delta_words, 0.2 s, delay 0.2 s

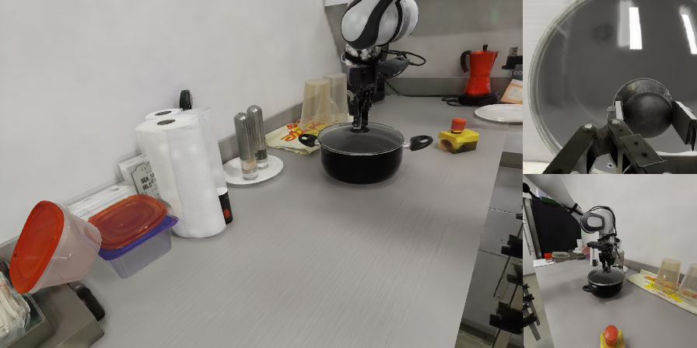R 258 287 845, -1 100 -1, -63 -1 -78, 45. Camera 441, -6 44 89, 99 12 0

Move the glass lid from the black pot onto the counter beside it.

R up 17 away 1 tipaway 0 close 41
